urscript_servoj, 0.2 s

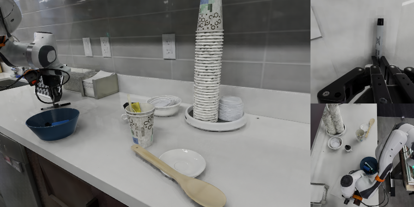R joints 14 44 22 -88 -11 136 54, 612 419 18, 3 19 -98, 27 94 19, 9. Camera 133 -573 341, 75 58 -33, 59 -80 -6
servoj([0.2476, 0.7704, 0.3896, -1.5386, -0.1856, 2.3802, 0.9384])
rq_move(228)

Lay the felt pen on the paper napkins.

servoj([0.2733, 0.7823, 0.3650, -1.5049, -0.2048, 2.3672, 0.9703])
rq_move(247)
